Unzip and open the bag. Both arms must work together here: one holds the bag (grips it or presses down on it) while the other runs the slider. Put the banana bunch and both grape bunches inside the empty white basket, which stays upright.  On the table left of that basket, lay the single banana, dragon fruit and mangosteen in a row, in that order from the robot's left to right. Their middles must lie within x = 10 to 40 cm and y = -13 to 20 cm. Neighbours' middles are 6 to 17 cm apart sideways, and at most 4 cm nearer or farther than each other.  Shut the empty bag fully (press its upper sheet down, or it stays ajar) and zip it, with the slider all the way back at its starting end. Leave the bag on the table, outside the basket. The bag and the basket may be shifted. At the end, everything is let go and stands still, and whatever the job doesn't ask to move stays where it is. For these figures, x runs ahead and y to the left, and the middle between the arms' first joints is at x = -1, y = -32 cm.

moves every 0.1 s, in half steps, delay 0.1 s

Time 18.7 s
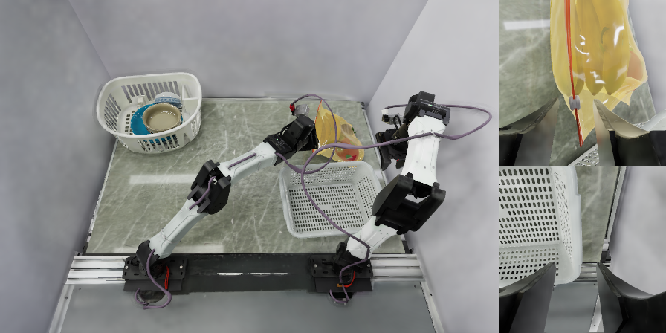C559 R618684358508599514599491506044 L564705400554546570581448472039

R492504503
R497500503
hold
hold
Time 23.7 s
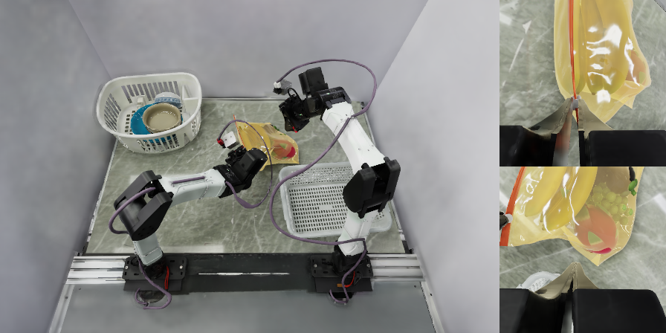C559 R532681394453580538566503575000 L503705377501547588581448527009

R426522517506492501500 L441484460505476502492
R426522517508494501500 L439488459505478502492
R416522517510492502500 L436492453505478502492
R427518515510494502500 L441492460506480505492
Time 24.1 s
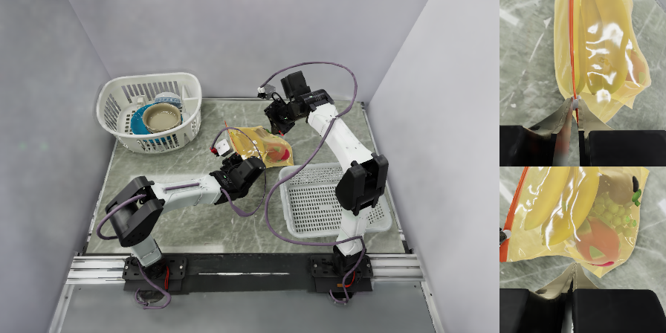C559 R523684393452580535562503578000 L499705372497547588579447532009

R426522517509492504500 L454490475506484507492
R427524520509492504500 L466490489506488507492
R432522520510492502500 L469490495505490509492
R438536516508494501500 L469490495505490509492
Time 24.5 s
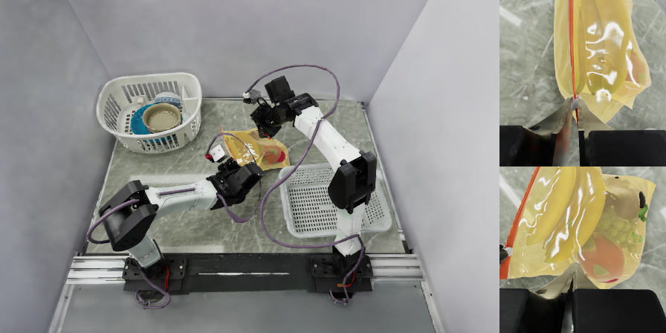C559 R512688392449580532557503582000 L496705368494547588577446534009

R450542513508498501500 L469490495505492509492
R468534516507500503500 L471488496505492509492
R484544517505502502500 L473490497505492509492
R492550512 L481490498504494506492
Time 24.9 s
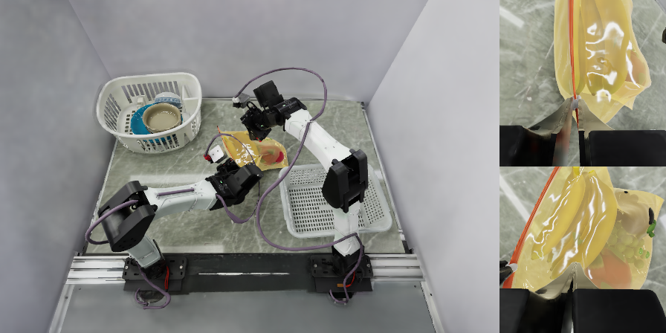C559 R505692392448579532555502584000 L494705367492547588577447535009

R496554509 L491490500504496502492
R496542509 L499490502
R495530511506502501500 L503492503
R496524514508502501500 L505492502
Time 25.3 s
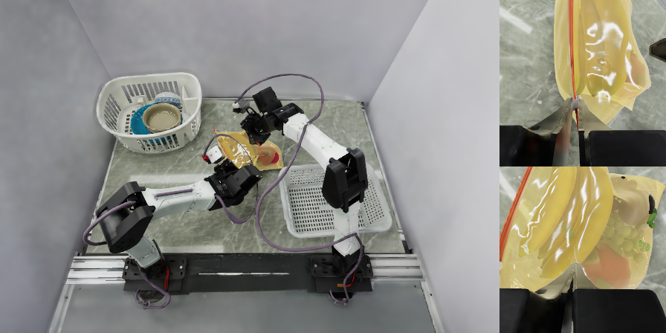C559 R505698392448579532555503584000 L491705367488546588578450537009

R498528510506502501500 L507492503
R499528506 L507492503
R499524506505502502500 L507492503
R499520508505502502500 L507492503
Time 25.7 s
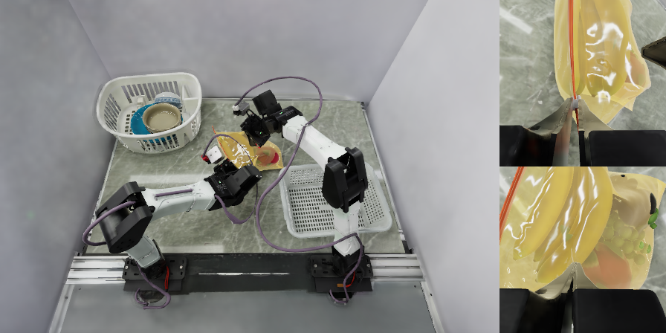C559 R505702392448580532555503583000 L491705367488546588578450537009

R499512508507502503500 L507492503
R500512504 L507492503
R502512501 L507492503
R505512498 L507492503
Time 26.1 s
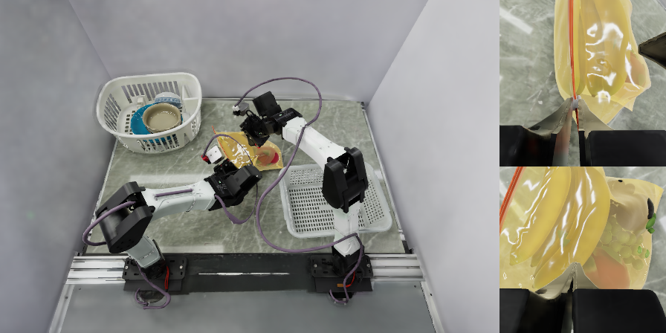C559 R504702393447578534555501583000 L491705367488546588578450537009

R505512498 L507492503
R506512496 L507494503
R506512496 L507494503
R506512496 L507494503
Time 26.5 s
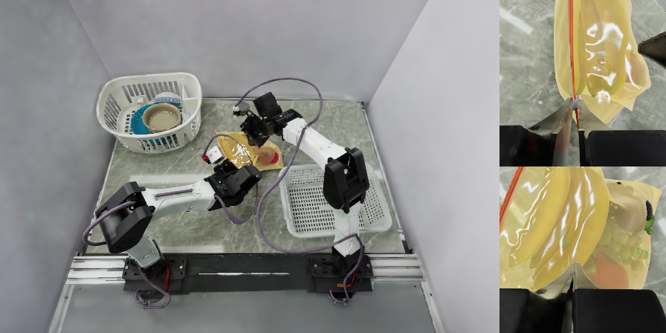C559 R504702394446577535555501583000 L491705367488546588578450537009

R506512496 L507494503
R504512495 L507494503
R504510495 L505494502
R504510495 L505494502
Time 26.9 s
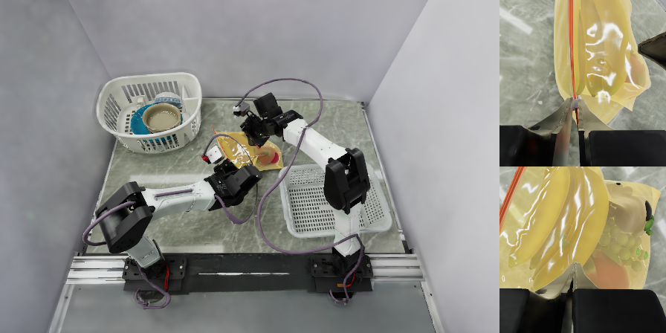C559 R504702394446576536556500583000 L491705367488546588578450537009

R504510495 L505494502
R504510495 L505494502
R504516495 L505494502
R504522495 L505494502
R504522495 L499494517
R502522495495500496500 L491494529
R502522495495500496500 L485494542
R502522495494498495500 L482494549
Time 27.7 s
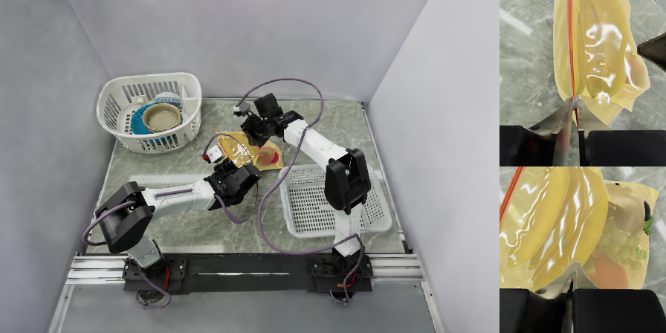C559 R504701394446576536556500583000 L491705368488545588579450536009

R502524495494498495500 L481494551
R502524495494498495500 L481496551
R503524493494498495500 L483496552
R503524493494498495500 L482498553
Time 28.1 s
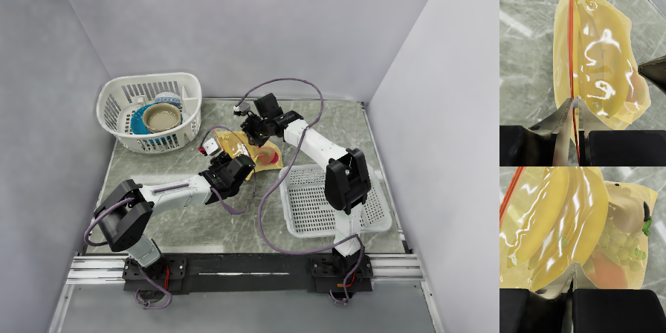C559 R504701394446575537556499583000 L487704375488546588579451536009

R504526491492498494500 L482498553
R504526491492498494500 L483500556
R504526491492498494500 L483500558
R504526491492498494500 L484500559
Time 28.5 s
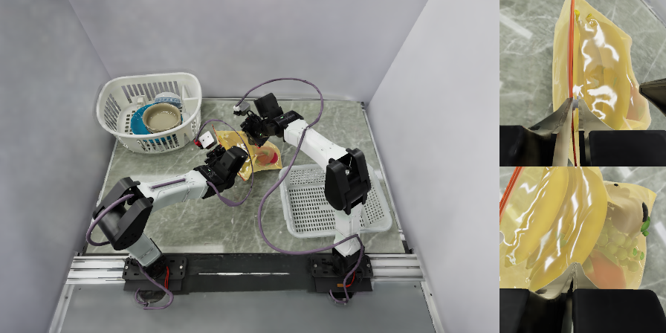C559 R504701394446575537556499583000 L484703380488545588579450536009

R504524491492498494500 L487500558
R503522493494500495500 L487498558
R502518495495500496500 L488496560
R502516495495500498500 L490494561
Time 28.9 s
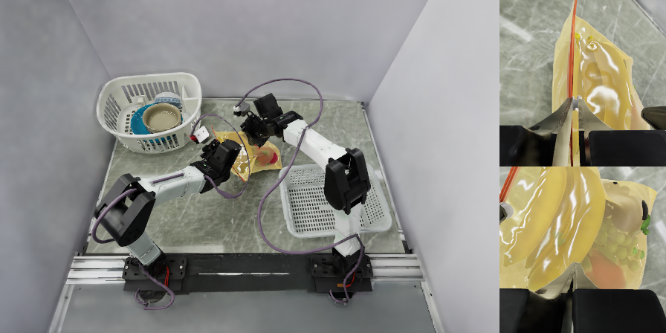C559 R504702394446576537556500583000 L480704387487545588578449537009

R502516495495500498500 L489492563
R502516495495500498500 L490492561
R502516495 L490494561497504497492
R502516495 L490494561497506497492
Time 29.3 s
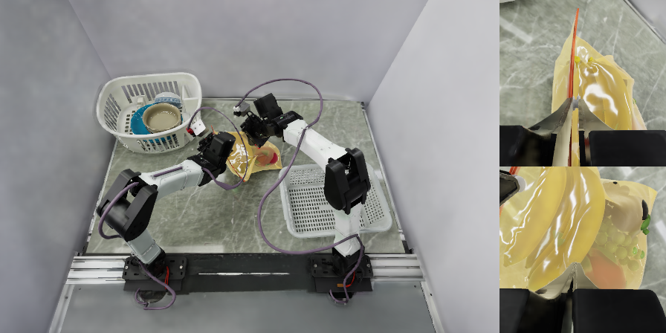C559 R504702394446576537556500583000 L476704394486545588578450538009

R502516495 L490494561498506495492
R502516495495500496500 L490494561498506495492
R502516495495498496500 L490494561498506495492
R502516495 L492494562498506495492
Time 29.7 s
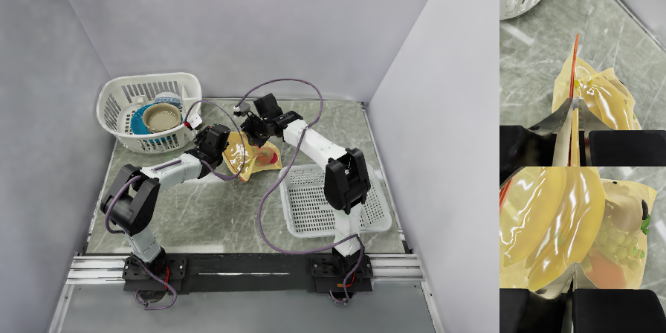C559 R504702394446576537556500583000 L473704401485545588578450539009

R502516495 L492494562498508495492
R502516495 L492494560498508495492
R502516495 L493494558498508495492
R502516495 L496494553498508495492
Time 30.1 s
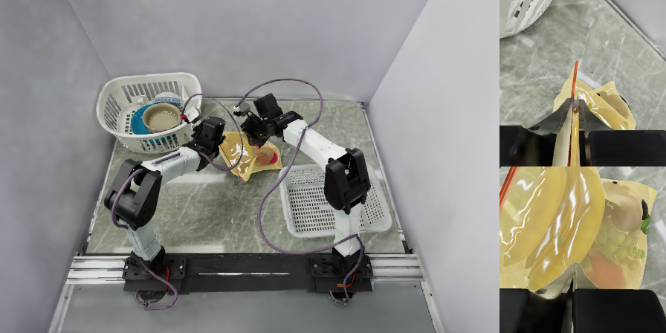C559 R504702394446576537556500583000 L470703407485545588578450539009

R502516495 L498494548499508493492
R502516495 L504496535499508493492
R502516495 L506494531499510493492
R502516495 L507496534499510493492
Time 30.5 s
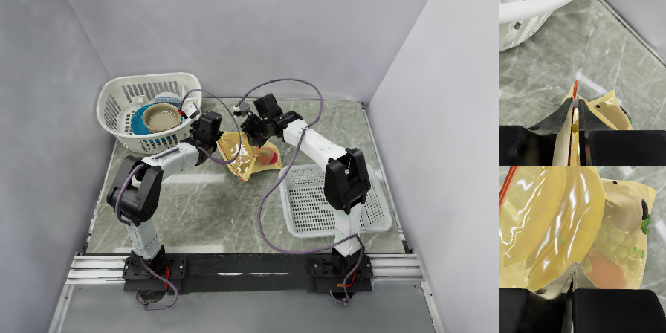C559 R504702394446576537556500583000 L468703411484545588577450539009

R502516495 L505494537499510493492
R502516496 L504494539499510493492
R502516496 L505496537499510493492
R502516496 L508496530499510493492
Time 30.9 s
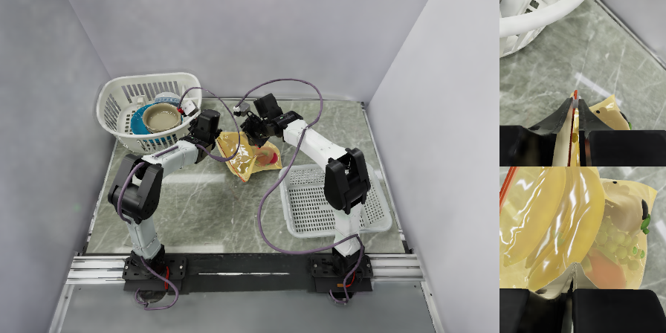C559 R504702394446576537556500583000 L466703414484545588577450539009

R502516496 L511496525499510493492
R502516495 L512496521499508493492
R502516495 L511496520499508493492
R502516495 L510496522499508493492
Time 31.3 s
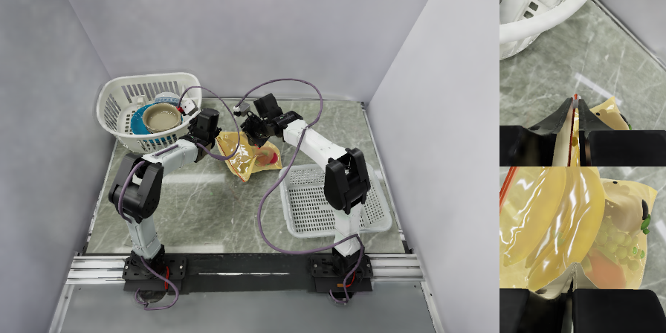C559 R504702394446576537556499583000 L466703414485545588578450539009

R502516495495500498500 L510496518499508493492
R501516492495498498500 L506498511498504495492
R502516490493498497500 L503498503
R500516489493498497500
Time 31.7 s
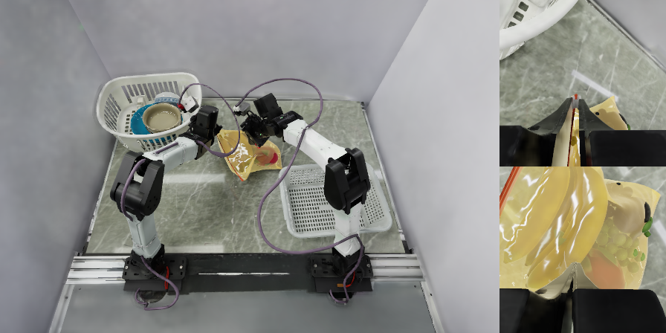C559 R505702395447576538557498582000 L468703417489546588578449536009

R500516489493498497500
R500516489493498497500
R500516489493498497500
R500518489493498497500
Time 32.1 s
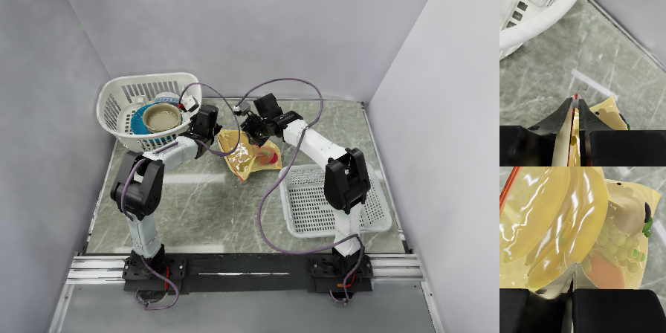C559 R505702395447576538557498582000 L468703417489546588578449536009

R500516489493498497500 L501500498501500498538
R500516489493498497500 L501500498501500498538
R500516489493498497500 L499502497499500502533
R500516489493498497500 L495536478487504509500
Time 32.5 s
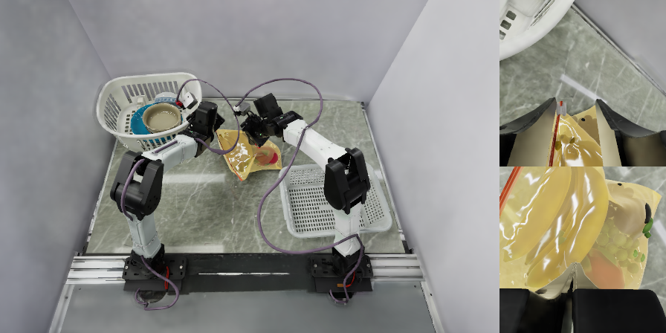C559 R505702395447576538557498582000 L469695421490539592573440533046

R500516489493498497500 L490558469480504515500
R500516489493498497500 L492558470480504515500
R501516487493498497500 L492558470480504515500
R501516487493498497500 L495540452481504513500
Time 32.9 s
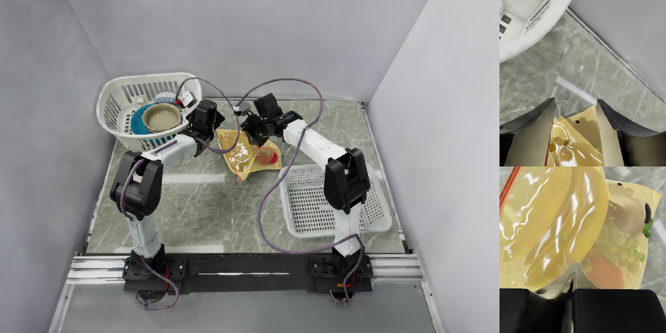C559 R505702395447576538557498582000 L468698420490541591574442534046

R501516487493498497500 L499514438487502509500
R500514489493498497500 L506484424493502506500
R501514487492498499500 L517458418
R500490489492498499500 L528462414502506490500
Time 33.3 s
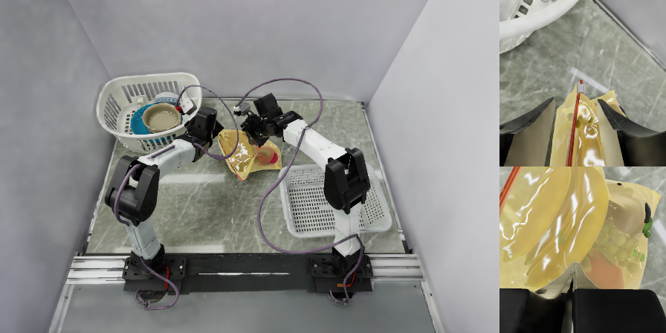C559 R505702395447576538557498582000 L468698409490546588577448536046

R500464491492498499500 L532480414503510479500
R500464491493498497500 L524504438498506479500
R507436490 L532510444498510475500
R512410492503500503500 L546506446501514470500
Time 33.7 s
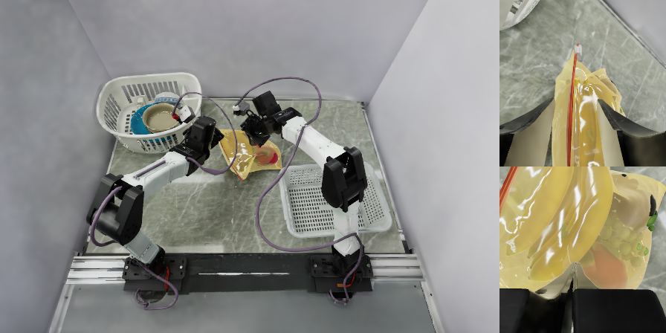C559 R506702393450580533557501582000 L470695399496545589576443533046

R512388497507502508500 L552506438500518467500
R528382497515510511500 L557492438504520462500
R543382493522518514500 L560482444507518459500
R562382484524528515500 L560484441507518459500
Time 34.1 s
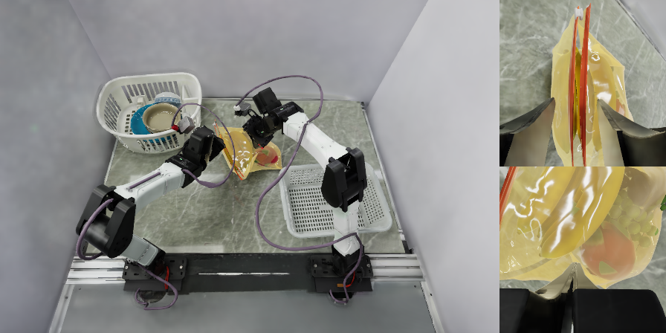C559 R510699388455586526558505581000 L475696387509546588570434528046

R548382495528524517500 L551488460506514468500
R546380501531526518500 L550488461506516468500
R548390502531526518500 L549486459505516465500
R564406489528530517500 L554490443504518462500
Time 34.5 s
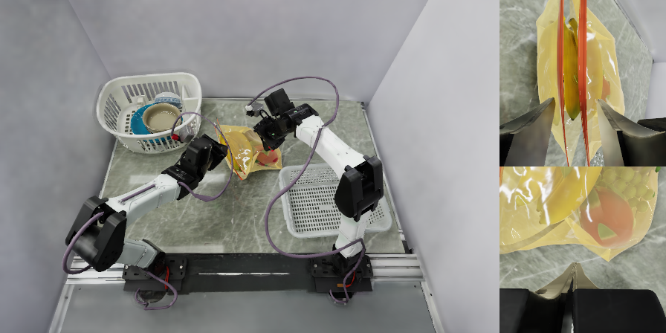C559 R519694382459586530565505576000 L479696380519544588564427523046

R547404504532526517500 L548486456503514469500
R549396504534526517500 L548480462505514469500
R548398502534528517500 L543482467504512471500
R563406491532530517500 L543490458502514470500
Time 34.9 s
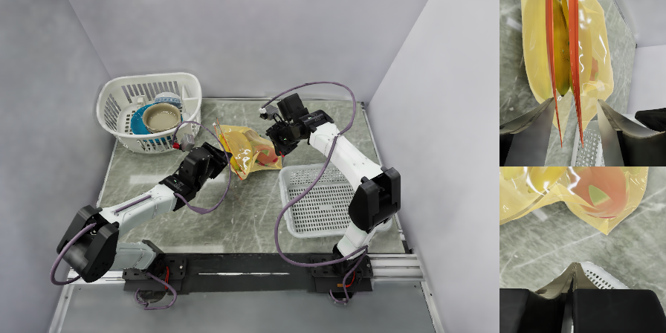C559 R529691376463586534573504568000 L484696373529540587556419519046

R549408503532526517500 L537490466503512475500
R550408501531526514500 L530488483505508480500
R552412497531526514500 L523488497504504486500
R568418485527530512500 L520490500503504488500
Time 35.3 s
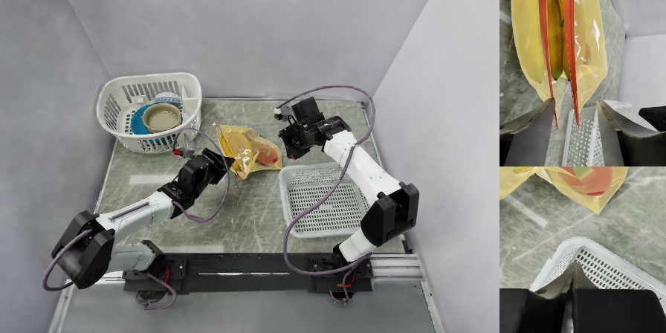C559 R539687370468585541581503558000 L486695368535537586550415516046

R556422492528526511500 L518492499502504490500
R555416494530526511500 L518494499501504492500
R557422491530526511500 L515498500501504494500
R570426481526530510500 L511502500
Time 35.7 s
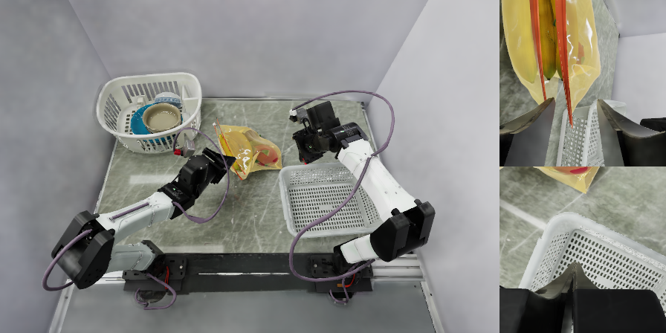C559 R547684365472585544587502550000 L488694368537535586548413514046

R557428491527526508500 L504506500
R555424490529524509500 L502508501
R556432488527524508500 L500506500
R564436485527526508500 L498506499
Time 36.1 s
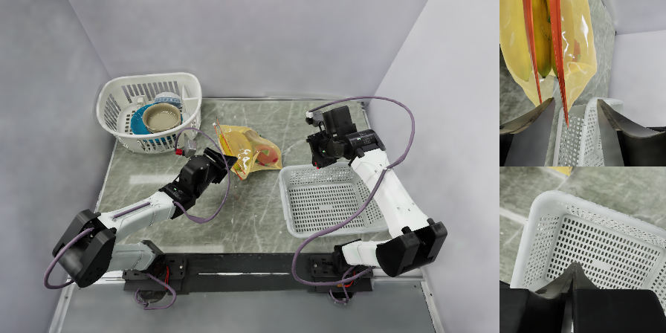C559 R558681359479585548592502538000 L489694368539534586546413514046

R556434488528524506500 L498504499
R543434493528520506500
R536440499528516506500
R531444503526514505500
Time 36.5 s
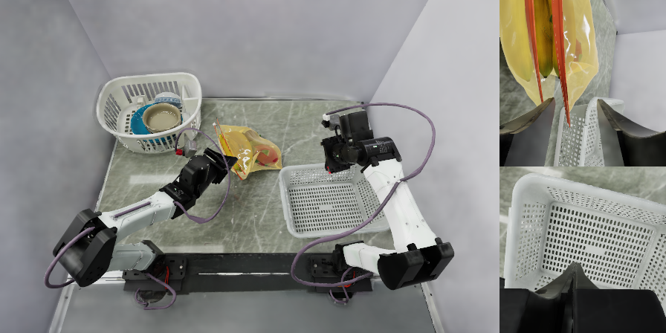C559 R566679354483585550595502530000 L489694368539535586547413514046

R528444506528512506500
R520444509529510504500
R517446512529508504500
R515446511529506504500
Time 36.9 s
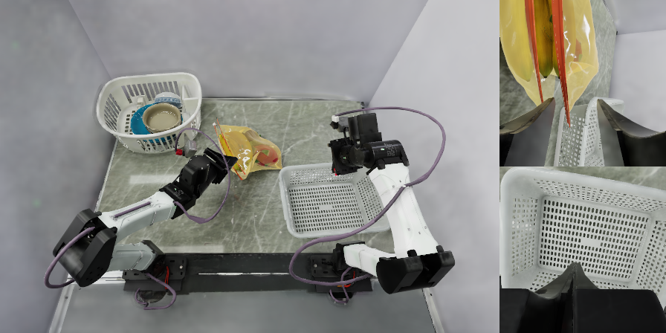C559 R570678352486585550597502524000 L489694368539535586547413514046

R517446512529508504500
R516446514531506505500
R510446516531504503500
R504446520531502503500
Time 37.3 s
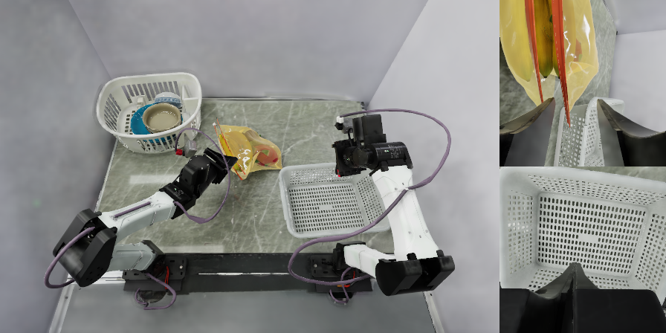C559 R573677350488586550598502520000 L489694368539535586547413514046

R501448522530500502500
R501450522530500502500
R500450524530500502500
R499450526531500503500
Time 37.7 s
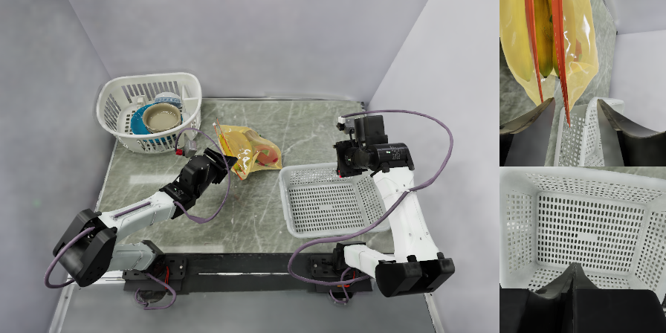C559 R573677350488586550598502520000 L489694368539535586547413514046

R499452526530500502500
R498458528527500503500
R498470528519500502500
R498480523513500501500
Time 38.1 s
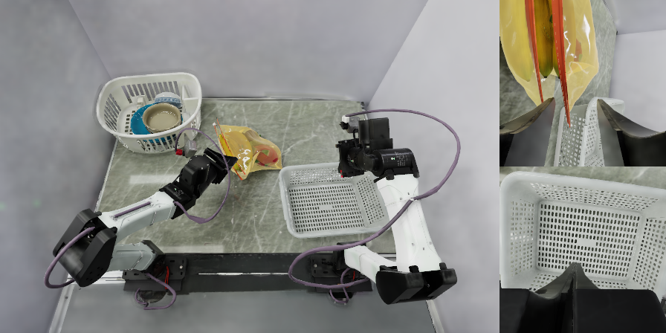C559 R573673350488581558598501520000 L489694368539535585547413514046

R497486516508500501500
R498490510
R499494506
hold
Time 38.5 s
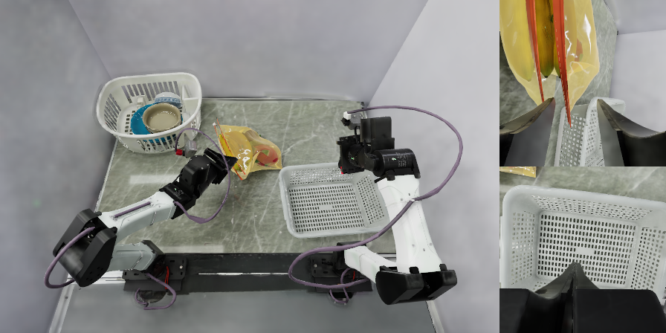C559 R573671353487577562598500519000 L489695368539535585547413515046

hold
R499504497
R499504497
R499504497
